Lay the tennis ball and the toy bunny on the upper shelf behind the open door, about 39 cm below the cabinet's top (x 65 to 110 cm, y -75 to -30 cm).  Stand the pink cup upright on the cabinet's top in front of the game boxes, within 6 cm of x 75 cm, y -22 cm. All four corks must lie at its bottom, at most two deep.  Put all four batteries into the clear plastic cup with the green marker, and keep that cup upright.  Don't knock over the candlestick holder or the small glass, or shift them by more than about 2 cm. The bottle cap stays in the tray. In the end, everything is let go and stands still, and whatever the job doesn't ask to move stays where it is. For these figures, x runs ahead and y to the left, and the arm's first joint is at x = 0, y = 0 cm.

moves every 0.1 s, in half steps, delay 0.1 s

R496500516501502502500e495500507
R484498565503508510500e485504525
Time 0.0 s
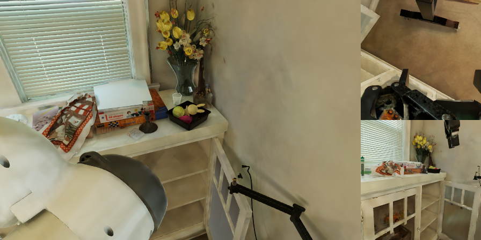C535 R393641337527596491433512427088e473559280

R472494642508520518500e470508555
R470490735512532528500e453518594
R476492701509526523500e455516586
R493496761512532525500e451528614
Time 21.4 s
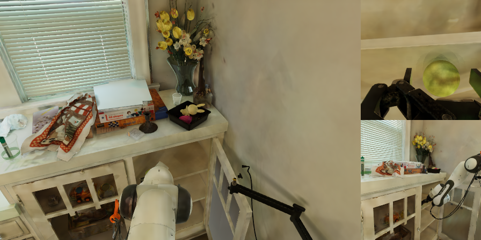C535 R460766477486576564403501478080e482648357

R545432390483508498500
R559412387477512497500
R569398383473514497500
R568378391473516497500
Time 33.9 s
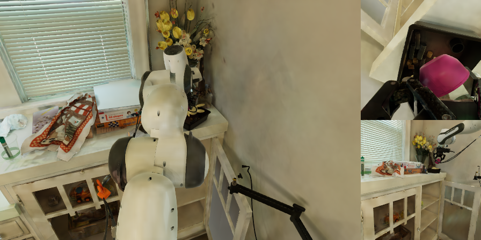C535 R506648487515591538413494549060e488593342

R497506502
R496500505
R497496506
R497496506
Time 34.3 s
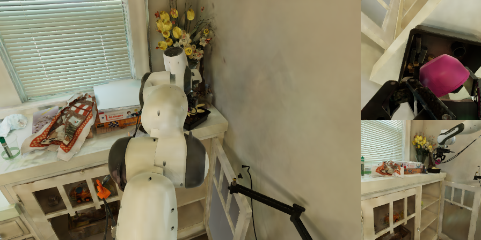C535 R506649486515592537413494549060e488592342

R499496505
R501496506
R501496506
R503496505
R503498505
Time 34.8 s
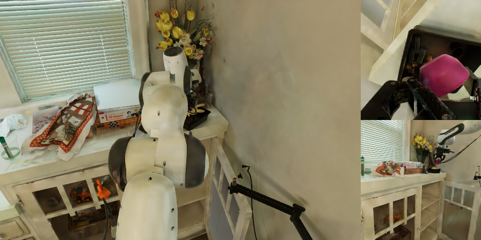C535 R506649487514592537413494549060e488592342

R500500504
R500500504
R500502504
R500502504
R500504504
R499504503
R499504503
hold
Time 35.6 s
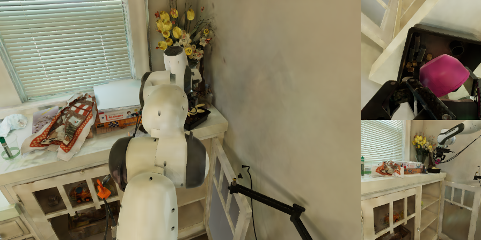C535 R506649487514592538413494549060e488593342

hold
hold
hold
hold
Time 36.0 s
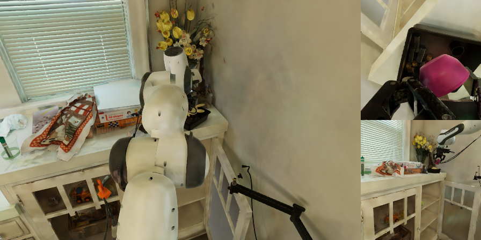C535 R506649487514592538413494549060e488592342

R475494489506492499490
R450492478511482498490
R427492459512476497490
R416490436511472496490
R418486423510472494490
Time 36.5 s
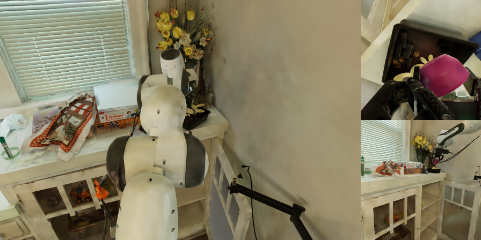C535 R497648489510588547408490539060e487589339

R417486414510472494490
R417488409510472494490
R418492407512472493490
R444498419508480493490
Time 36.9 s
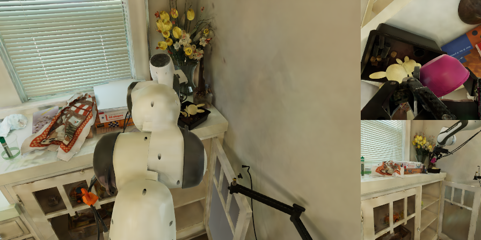C535 R484645484504583555403489523060e485580331

R442504420507482496490
R438506425510482497490
R424506426513480499490
R442508432509484499490
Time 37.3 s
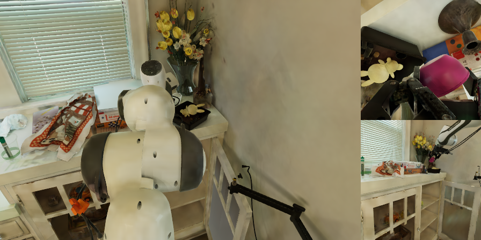C535 R473644479499579561401489513060e483575325

R438512434508488502490
R435514436510490506490
R422518434511488507490
R440518440508492507490
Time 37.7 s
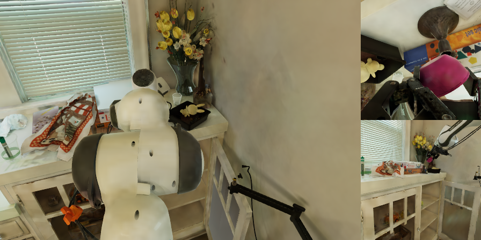C535 R462645475493575566401486505060e482572321

R439522443508494509490
R436524447510498513490
R425530447512498516490
R441526451508500514490
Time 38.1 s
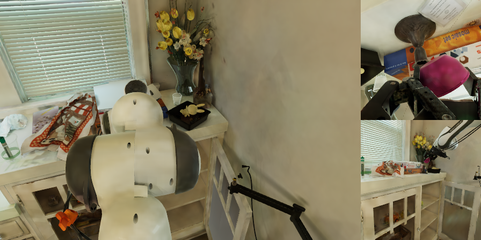C535 R451648471486570570402482499060e480572320

R439532455507504517490
R437536460508506521490
R427542462510508524490
R447538469507506519490
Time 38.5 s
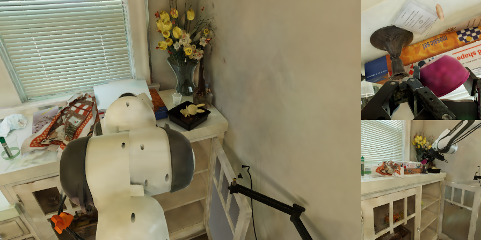C535 R440651468480564574404474497060e478572321

R445542470507508519490
R443540473508508521490
R433544472511508523490
R448536475507508519490
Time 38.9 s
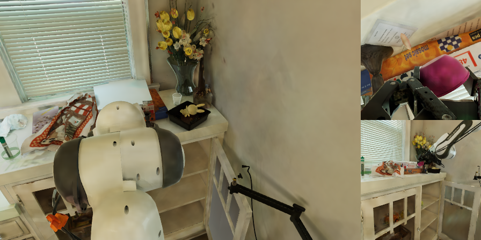C535 R429656466475558578406465496060e473575324

R451546480507508519490
R453550488507508519490
R460548491507508517490
R470554501505506513490
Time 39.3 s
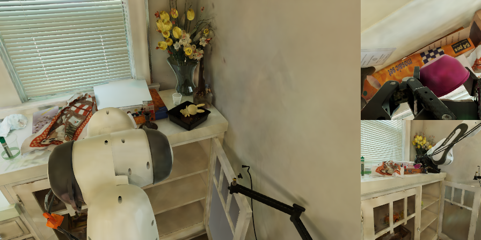C535 R420663464472552581410457496060e468579328

R484556512502506508490
R497550515501506506490
R504544514500506504490
R505526509500506504490
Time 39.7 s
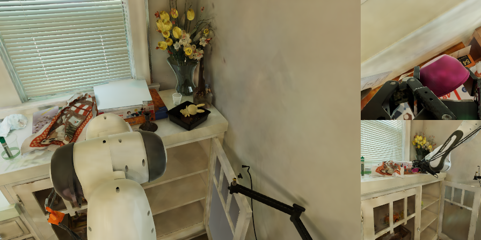C535 R417671465471551581410456496060e466584333

R504512502500506504490
R504502500500506504522
R505496497500504504522
R505496497499504503522
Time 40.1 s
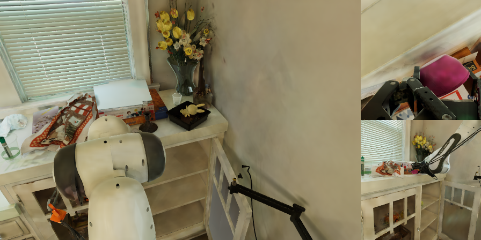C535 R417673466471550581411455496067e465586335

R506498494499504503515
R506500494499504503506
R503500494
R503500494
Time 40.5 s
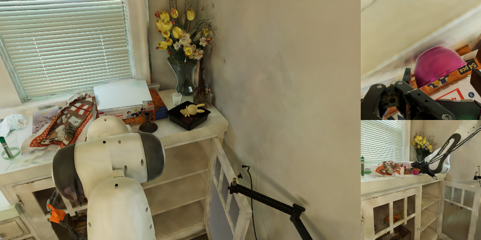C535 R417673466472550582411454497082e465586334

R503502494
R503502494
R503502494
R501500495
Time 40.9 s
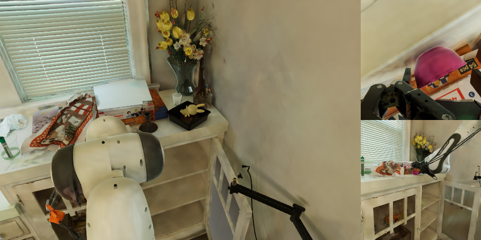C535 R418673466472550582411454498082e465586334

R501500495
R505476485
R509452476
R514424464497494490460
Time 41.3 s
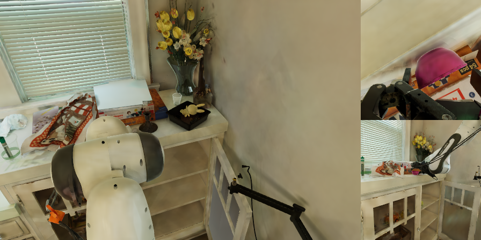C535 R418672465472549582411454497082e465584332

R518408452491490480460
R519414449484482468461
R521422448480476458471
R520434451480474454481
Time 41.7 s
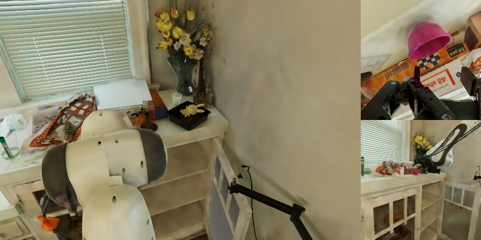C535 R419659461472555579408462494050e468576324

R524446454481472451490
R521452457481472451500
R519454461481472451500
R521452465481472451500
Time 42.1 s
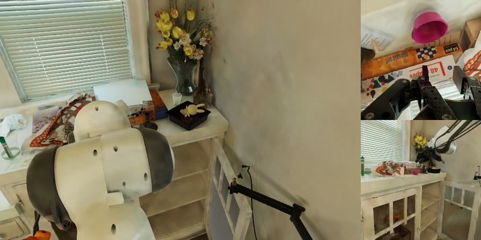C535 R422650455477567570403481486040e471569313

R520448470482472453500
R516460484488478463500
R510476494493486476500
R506494503495490484500
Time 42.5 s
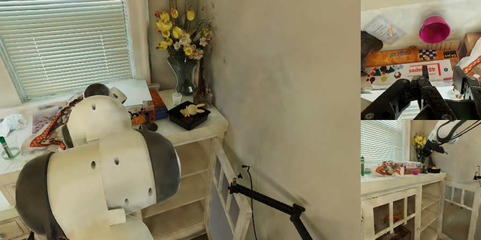C535 R424643451481575564403495477040e473565307

R506504506497492488500
R505504509498494489500
R503504510497494490500
R503502510498496492500
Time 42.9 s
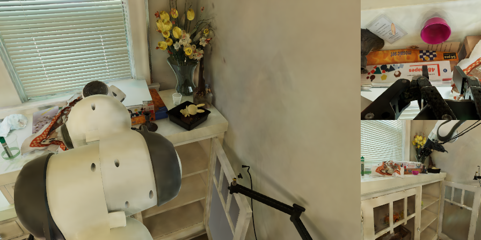C535 R424644450482576562403498475040e473565306

R503500512
R502500511
R501502509
R500502504
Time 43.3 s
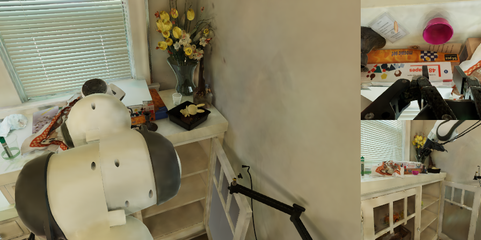C535 R424644451484577562403500474040e473565307

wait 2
R498498497
R498498497
R498498497
hold
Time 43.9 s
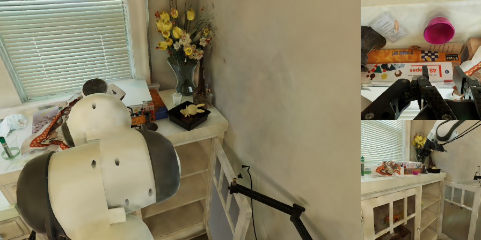C535 R424644452484577562403500474040e473566307

hold
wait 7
R526498508
R549500520
R573500534
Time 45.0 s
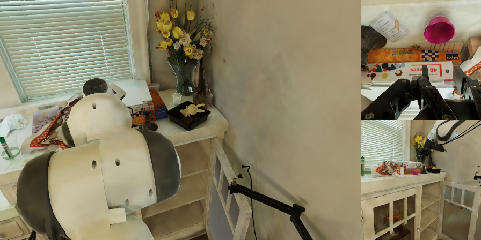C535 R427644453484577562403500475040e474566307

R583500542
R579500544
R576504546499496498500
R573508550500496496500
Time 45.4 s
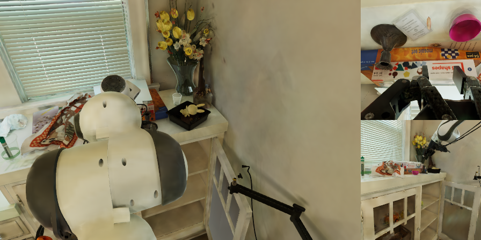C535 R441642457485577562403501475040e476566309

R573512554500494496500
R550512545
R551514547499494494500
R556512548498494489500
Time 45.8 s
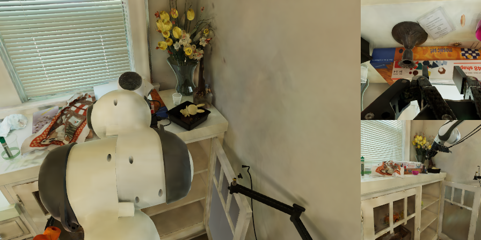C535 R452643462486577562403504474040e478567311

R568512553499494487500
R552510546498494489500
R559514549498494485500
R565514552498492480500
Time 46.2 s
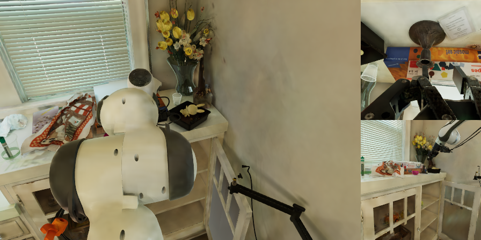C535 R461643467490578561404509473040e479569315

R577516557499490478500
R560514548499492482500
R566516549499492478500
R568516553499490470500
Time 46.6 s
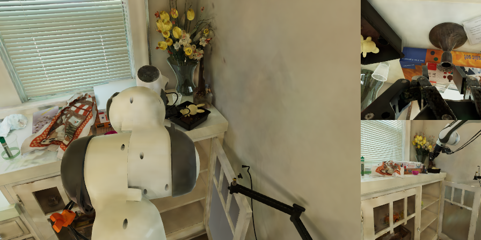C535 R471644472495580560406517470040e480571319

R574516556500488468500
R581518559499486463500
R585520562497486460500
R572518555498488464500
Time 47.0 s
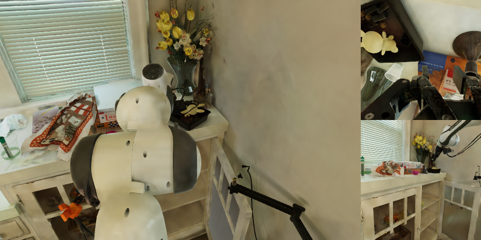C535 R483645478506580560412533465040e481574324

R570518556497486463500
R571518558498484457500
R552516549499488466500
R554516549497488463500
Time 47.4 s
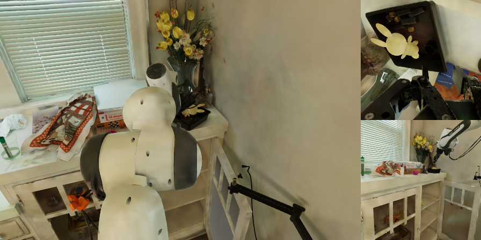C535 R495647483517579560422547460040e482578329

R556518553496486458500
R563516556497482451500
R567518558498482448500
R544516548498486462500
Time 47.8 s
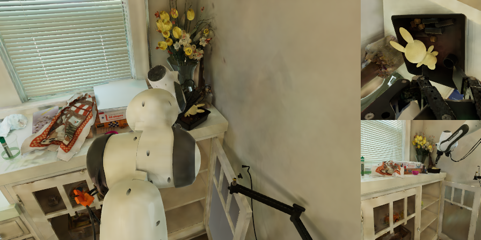C535 R505649487530575559436561454040e482582333

R537514548499486463500
R532510546500486465500
R531508545500486465500
R518506538501488474500
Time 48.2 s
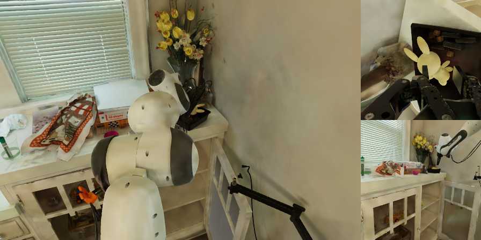C535 R513650491539570559448570451040e481587337

R512506537501488478500
R510504536502488480500
R510504533502488480500
R509504534502488480500
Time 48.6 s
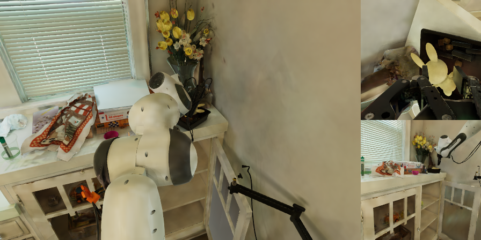C535 R517651493543568559456574449040e481589340

R506506534503488482500
R503506533503488482500
R503506533503488482500
R499504531504490486500
